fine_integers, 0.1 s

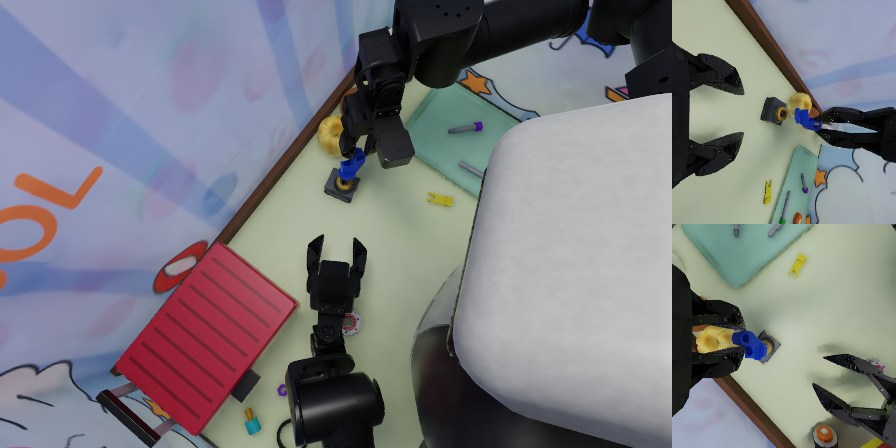R 335 -187 136, -1 14 -99, 65 75 10, 25. L 273 -28 79, 40 -71 -57, -87 -49 0, 60. Camera 200 85 871, 12 -17 -98, -82 -58 0
33486,-18692,13601,-10603,-28840,-2005,2546,27271,-2767,7867,21054,-12266,10928,5952

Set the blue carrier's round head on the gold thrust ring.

33867,-18758,13603,-8564,-30080,-1261,1210,27274,-2766,7868,21062,-12252,10916,6022
